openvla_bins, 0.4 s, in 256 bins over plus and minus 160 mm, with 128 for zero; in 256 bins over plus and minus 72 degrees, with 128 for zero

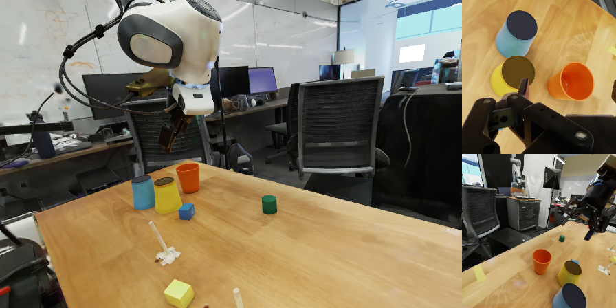R -157 -35 640, -33 63 70, 31 -63 71, 88. Camera 331, -10 -95 -29

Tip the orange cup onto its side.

118 112 155 120 126 73 255
